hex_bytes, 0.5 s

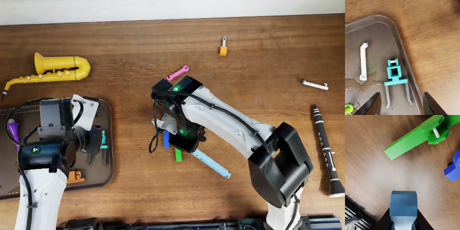R 51 786 205, 13 97 -23, 49 14 86, 17. L -212 717 230, 9 88 48, 98 1 -20, 39. Camera 890, 0 93 36, 100 0 0

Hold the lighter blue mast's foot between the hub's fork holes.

ABA77C6C69DC969B68FC77F98AE75A91B8EC81196B
